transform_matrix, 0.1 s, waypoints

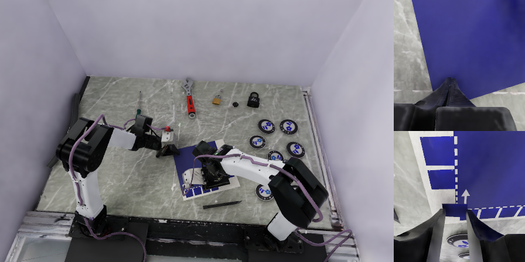R 203 -118 38, 7 7 -100, 94 32 9, 28. L 319 62 20, 2 -92 -40, -100 -2 -1, 0. Camera -133 -42 920, 53 3 -85, 6 -100 1
right matrix: -0.325 0.943 0.067 0.203 0.945 0.320 0.072 -0.118 0.046 0.087 -0.995 0.038; gripper: 0.028
left matrix: 0.004 -1.000 0.023 0.319 -0.400 -0.022 -0.916 0.062 0.917 -0.005 -0.400 0.020; gripper: 0.000

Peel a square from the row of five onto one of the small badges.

right matrix: -0.323 0.944 0.070 0.228 0.945 0.318 0.073 -0.134 0.046 0.090 -0.995 0.063; gripper: 0.000
left matrix: 0.081 -0.996 0.025 0.313 -0.463 -0.060 -0.884 0.073 0.882 0.060 -0.467 -0.001
